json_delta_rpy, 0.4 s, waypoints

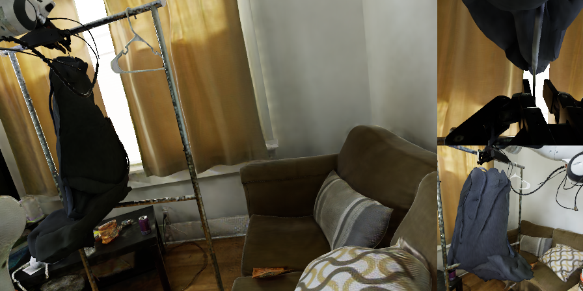R 655 351 1119, 78 38 -50, -45 89 -3, 18. Camera -173 -681 858, 86 45 -23, 40 -89 -21

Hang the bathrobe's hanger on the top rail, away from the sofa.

{"arm": {"position": {"x": -18.4, "y": -9.5, "z": 7.2}, "rotation": {"roll": -0.2, "pitch": 0.8, "yaw": -0.4}, "grip": 0.59}}
